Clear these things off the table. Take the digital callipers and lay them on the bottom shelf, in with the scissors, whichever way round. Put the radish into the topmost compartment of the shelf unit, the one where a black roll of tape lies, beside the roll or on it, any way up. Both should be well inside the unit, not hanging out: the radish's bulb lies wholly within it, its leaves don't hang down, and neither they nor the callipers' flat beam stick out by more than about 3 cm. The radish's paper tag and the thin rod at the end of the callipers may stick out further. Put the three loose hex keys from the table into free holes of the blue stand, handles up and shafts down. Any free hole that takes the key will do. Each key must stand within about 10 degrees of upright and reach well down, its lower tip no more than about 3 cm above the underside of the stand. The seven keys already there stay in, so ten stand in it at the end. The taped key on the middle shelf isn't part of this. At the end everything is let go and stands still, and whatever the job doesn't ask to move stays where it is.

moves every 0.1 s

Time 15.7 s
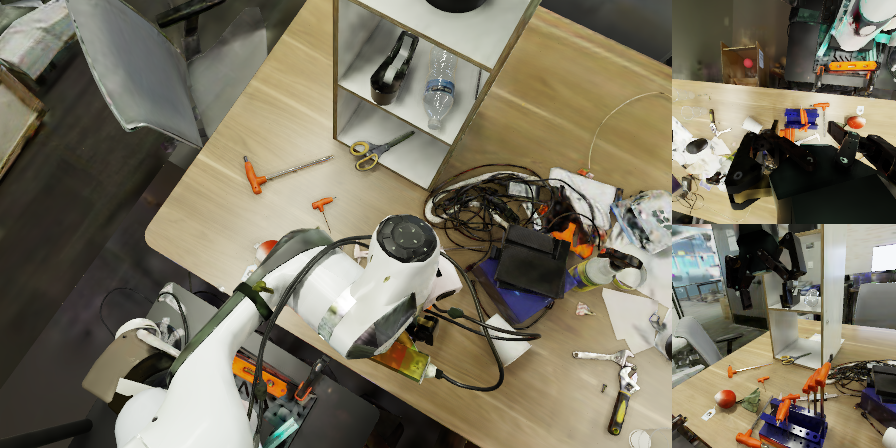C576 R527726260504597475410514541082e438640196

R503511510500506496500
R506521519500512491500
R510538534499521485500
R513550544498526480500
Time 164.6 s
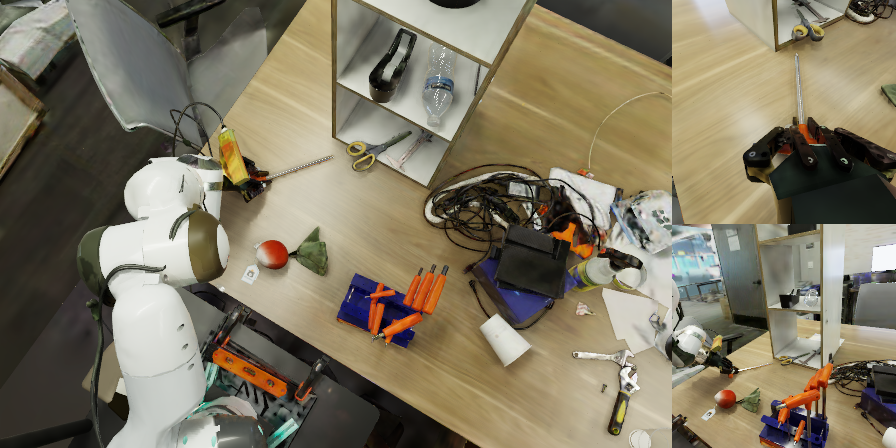C576 R457832368566571524535499407019e435690286

R500502501501500499480
R499502500500500499481
R499502500500500500481
R499502500
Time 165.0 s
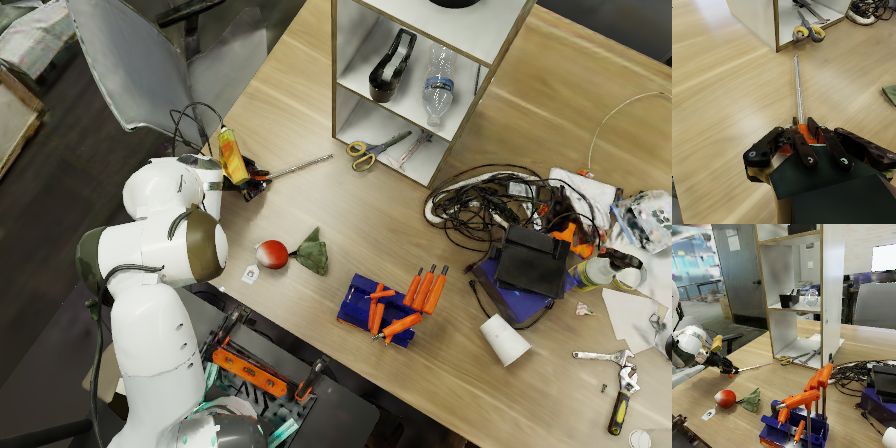C576 R457832368566571525536499407019e434690286

R499502500
R499502500
R499502500
R499502499
R499502499
R499502499
R498497499
R497491498
R495483498
R493475497
R490460495
R489445493
R496427479498508503490
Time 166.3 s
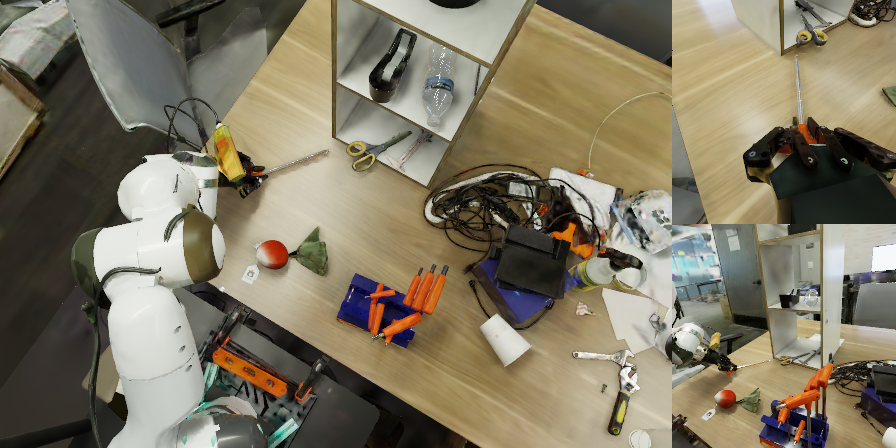C576 R454827370565571527536502407019e434687284

R504414464495515505490
R519408443492525508490
R531406428489532511490
R542412416487537515490
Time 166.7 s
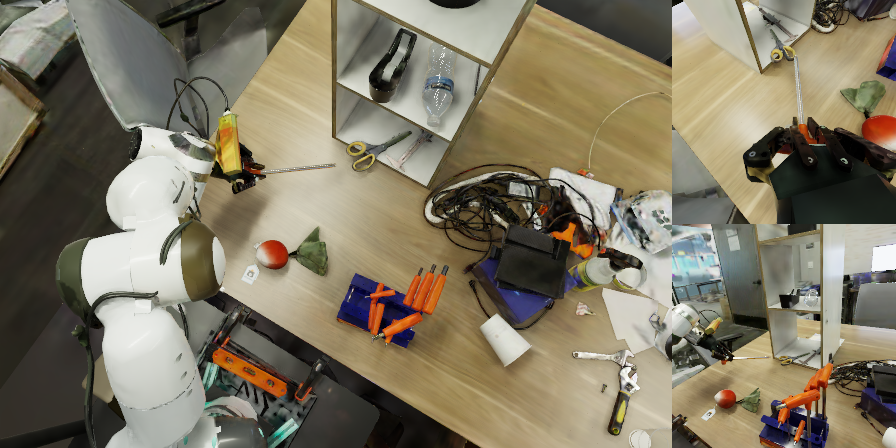C576 R458807361563578507510501400019e439672276

R547418410486540517490
R548425407485541519490
R546429406486541520490
R542433406487540523490
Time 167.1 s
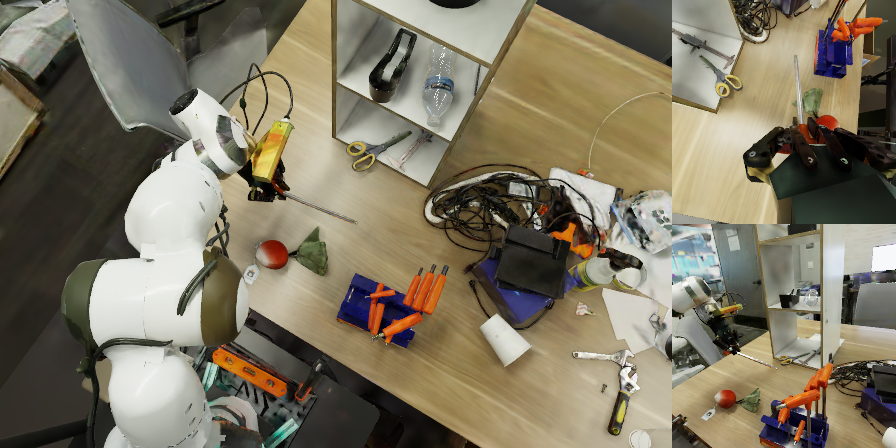C576 R475789340543586473465488407019e450658263

R538436406488539524490
R536438407490538527490
R535440408492537529490
R535442409495536531490
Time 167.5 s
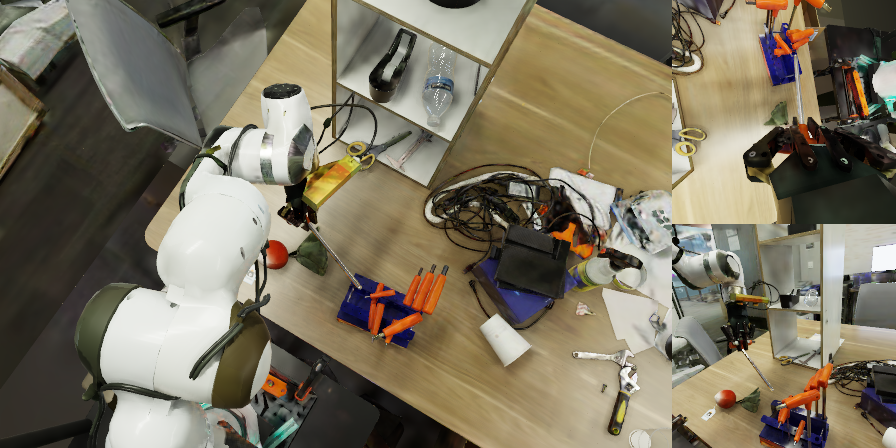C576 R491774317505589454434469432019e459650250

R533444410498536533490
R533448413503533532490
R533451416507530531490
R535456421514526526490
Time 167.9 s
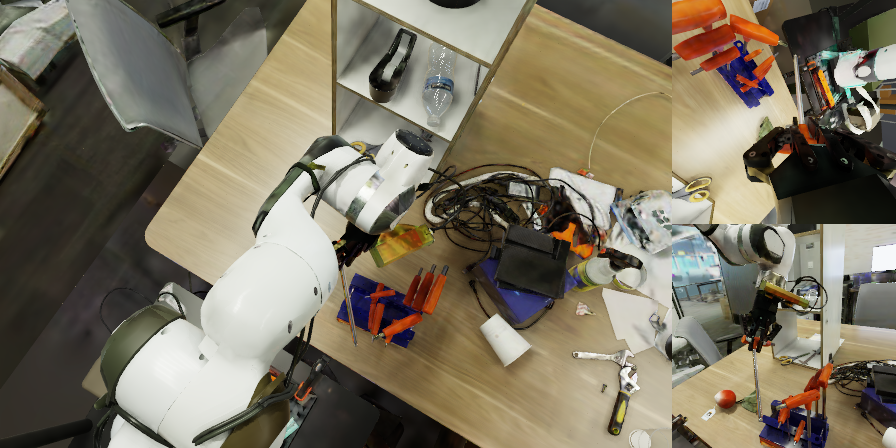C576 R509762292465585461424450459019e466646238

R537459426519522522490
R540464431526518515490
R543467435531515509490
R546472440537512502490
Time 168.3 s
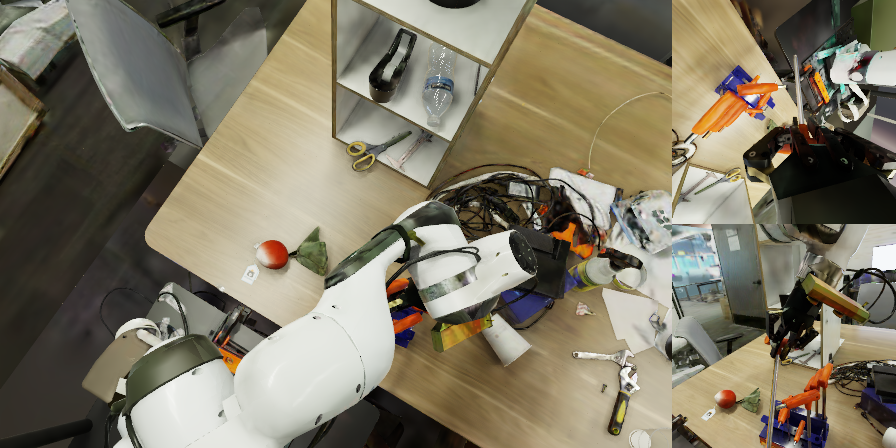C576 R529755270449585489422448465019e470644227

R550476446541510496490
R555481452545509490490
R558484457548509487490
R547489478546509486490
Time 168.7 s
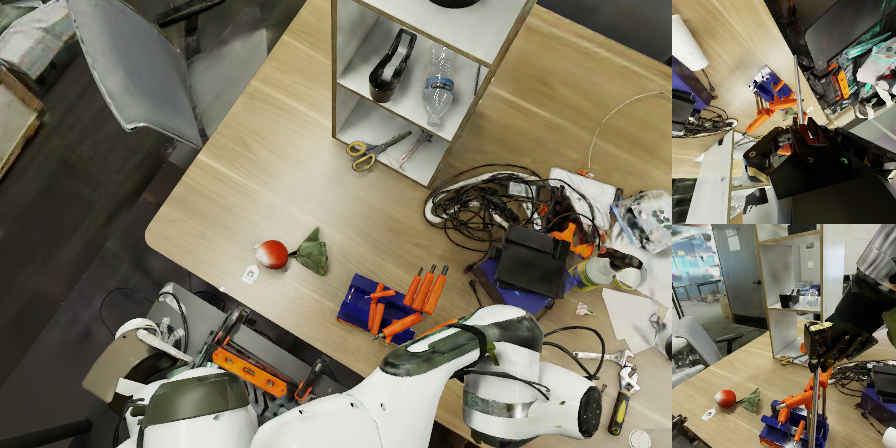C576 R550751252458585530413471460019e471643218

R537494497542508486490
R510504527529504490490
R488512548518500494490
R477520552510497496490
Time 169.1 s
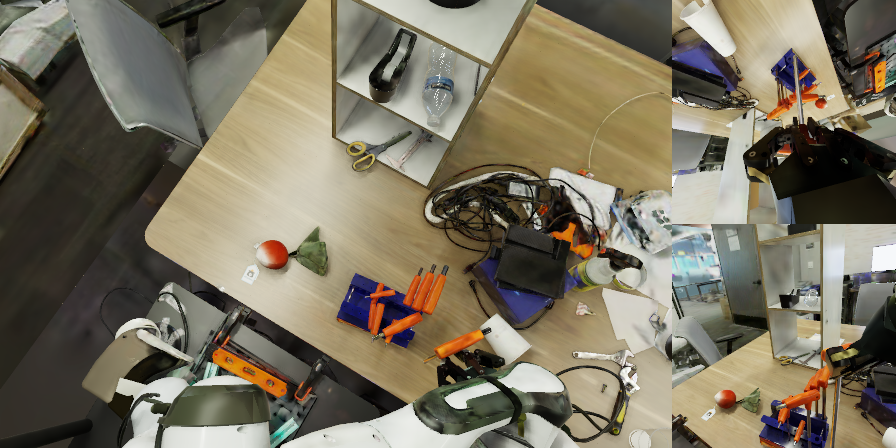C576 R557755254468578554408488463019e474644216

R475523547508496497490
R480521532507497497490
R486518519507498497490
R490508510507499497490
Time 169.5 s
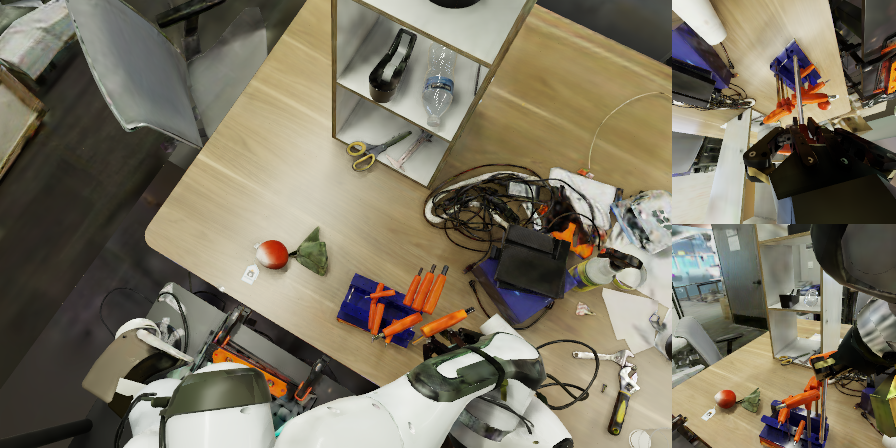C576 R553764262467578554409488461019e475645219

R492499508507499497490
R493492509507498497490
R493489509507498497490
R493488509507498497490
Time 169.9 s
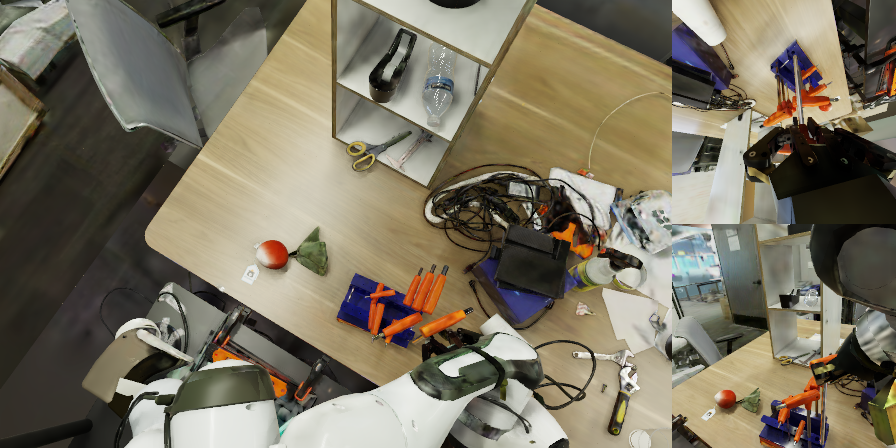C576 R553765263468577555409490461019e476645220

R492489508506499498490
R492490505504499499490
R493492502
R496495500
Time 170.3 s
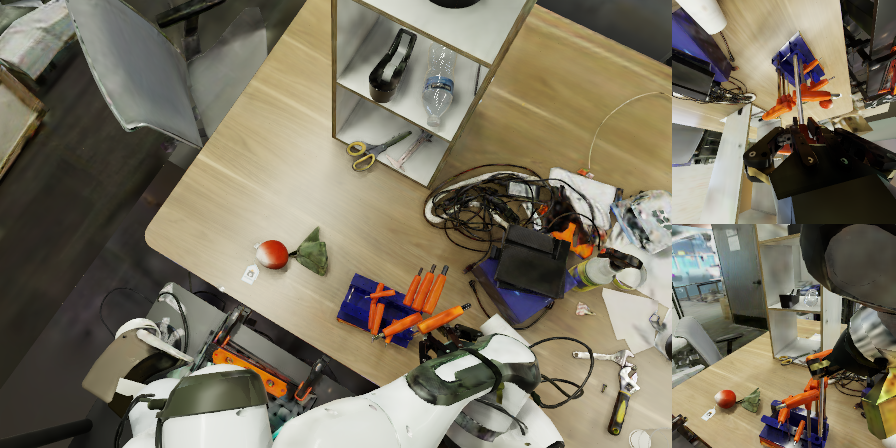C576 R551763265468576557409493459019e474644219

R498497499
hold
hold
R500502500
R500502500
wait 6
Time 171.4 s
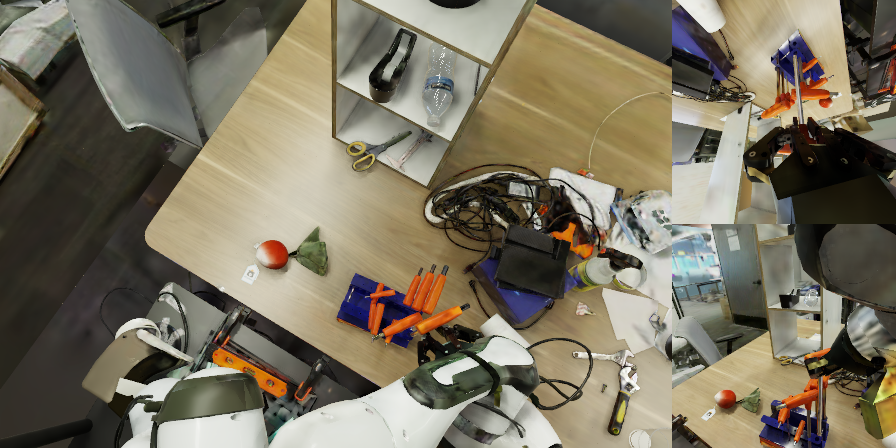C576 R551763264469575558409493459019e473644218

hold
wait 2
R502499500
R502499500
R501502502
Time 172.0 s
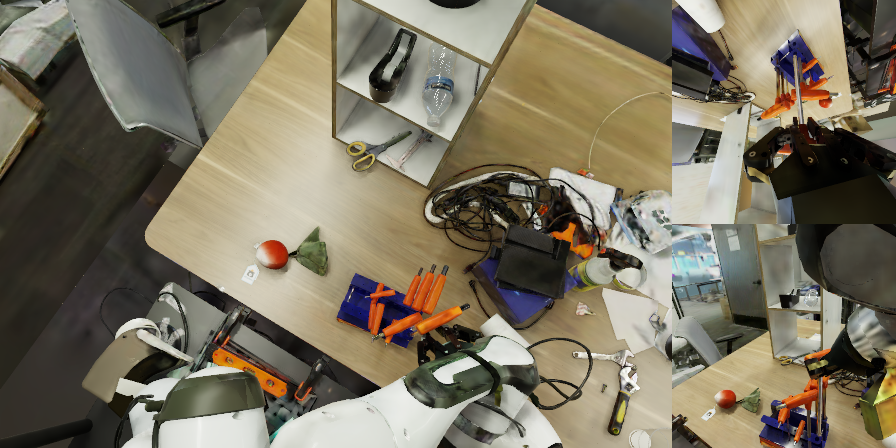C576 R551763264468575558409493459019e474644218

R500505503499500501490
R499507503
R499507503
R500505503
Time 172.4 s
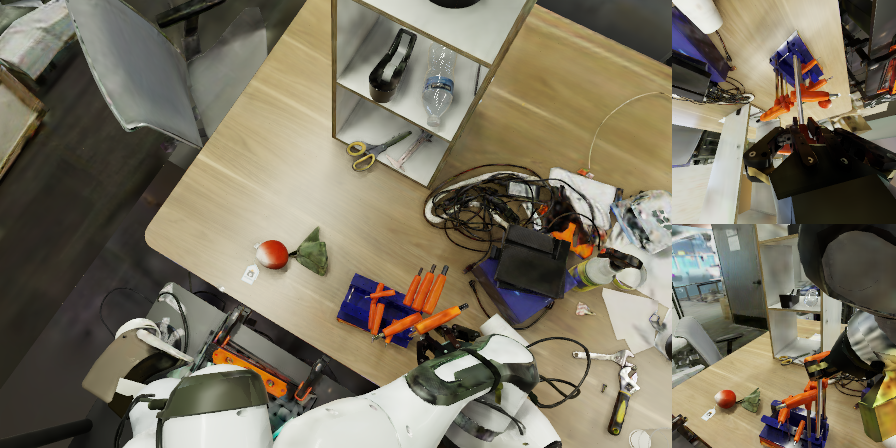C576 R550764265467575557409491459019e475644219

R501504503
R502503503
R501503503
R501503503
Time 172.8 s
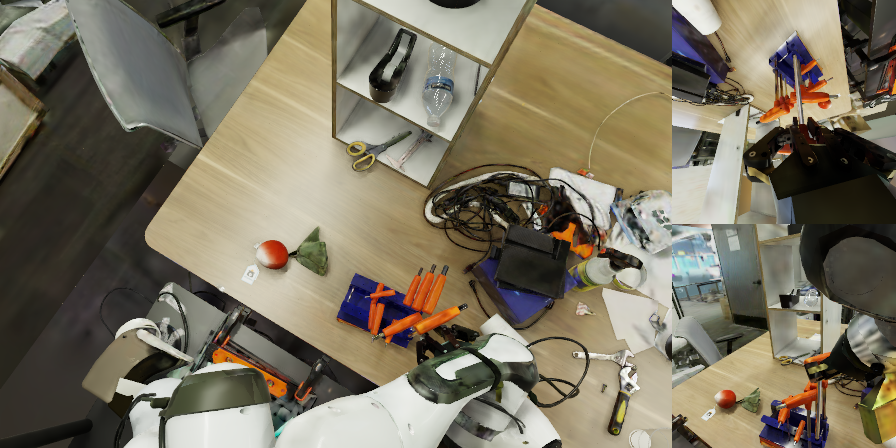C576 R550765264467575557409491459019e475644219

R501504503
R501504503
R501504503
R502504503
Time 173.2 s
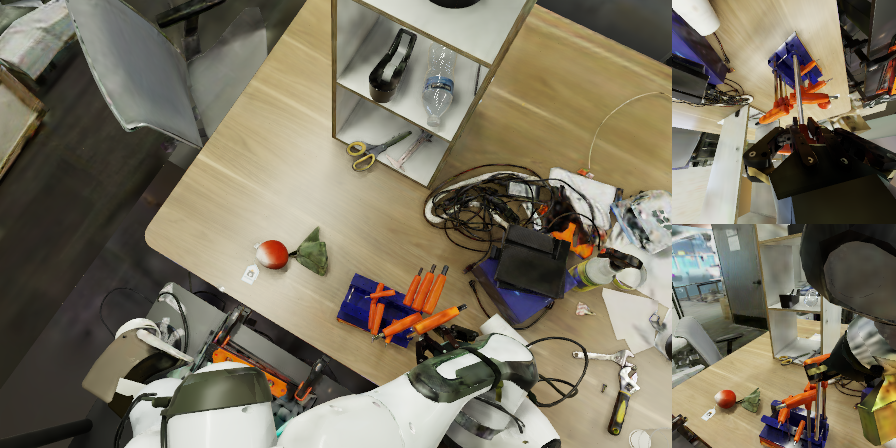C576 R550766264466575556409490459019e476645219

R502504503
R502504503
R502504504
R502503504
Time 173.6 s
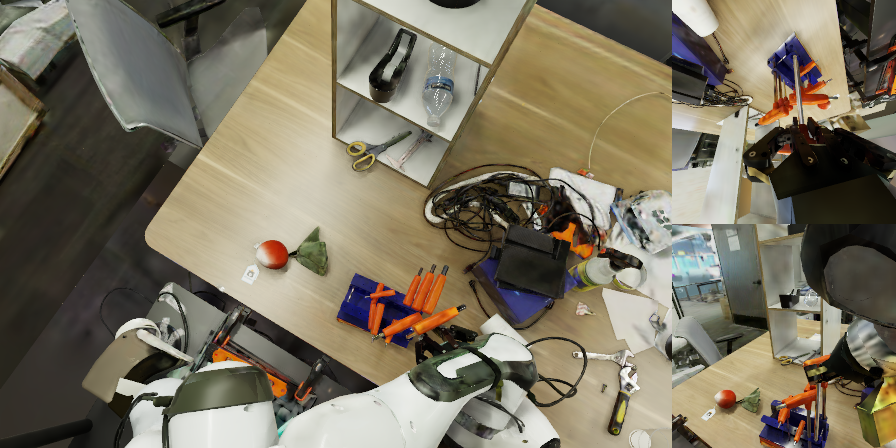C576 R550767264466575556409490459019e476645220

R503503504
R503502504
R503502503
R503502503
